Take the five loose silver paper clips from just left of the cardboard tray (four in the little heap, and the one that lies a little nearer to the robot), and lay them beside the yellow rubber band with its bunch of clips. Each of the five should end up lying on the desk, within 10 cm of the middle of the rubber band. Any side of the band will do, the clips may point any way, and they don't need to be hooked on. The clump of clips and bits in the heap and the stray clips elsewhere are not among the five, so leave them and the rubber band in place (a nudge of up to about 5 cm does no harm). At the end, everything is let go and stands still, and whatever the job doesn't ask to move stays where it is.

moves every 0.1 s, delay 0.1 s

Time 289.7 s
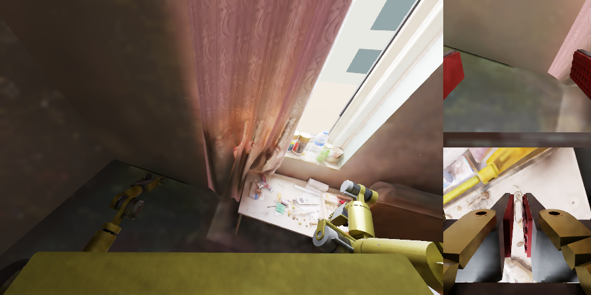C544 R658734319499600500429500429007e605640265 L400702382502565576600498499084e392648239 E500545

R468491509500482500500
R456492510500477500500
R447493512500474500500
R443494513500471501500e486505485
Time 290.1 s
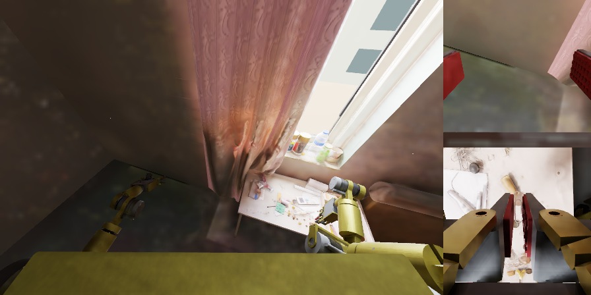C544 R646731323500600500449500414007e598641263 L400702382502565576600498499084e392648239 E500545

R443494513500469501500e493506485
R444494513500467500500
R443493513500467500500
R443493513500467500500
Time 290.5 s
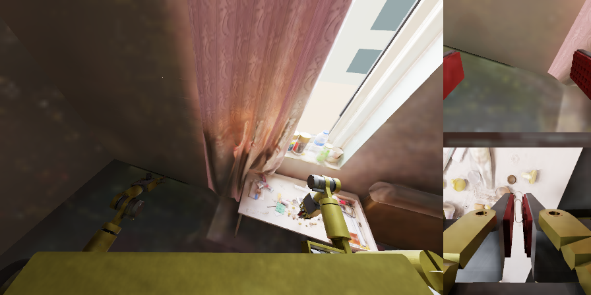C544 R618727330499600500501500400007e593643259 L400702382502565576600498499084e392648239 E500545

R443493513501467500500e509503499
R443493513501469500500e514503503
R445494512500470499500
R448494512500474500500
